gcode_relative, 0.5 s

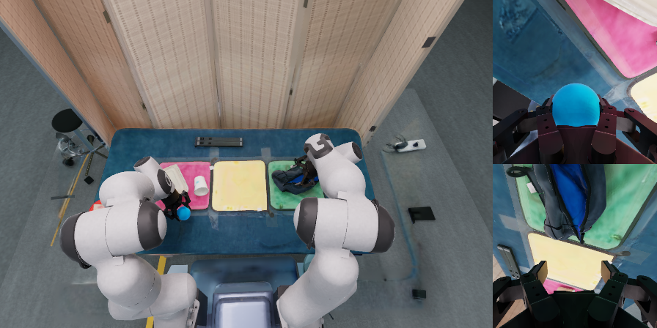R 510 -266 169, 15 53 -84, -96 -14 -26, 70. L 359 247 93, -29 -34 -90, 77 -64 -1, 49. Camera -93 -24 1251, 53 -1 -85, -1 -100 1

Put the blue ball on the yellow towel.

T1 G91 G1 X0.0 Y0.0 Z0.0 A0.0 B0.0 C0.0 S70.2
T2 G91 G1 X36.9 Y-48.8 Z0.8 A-0.5 B0.3 C-5.7 S48.6
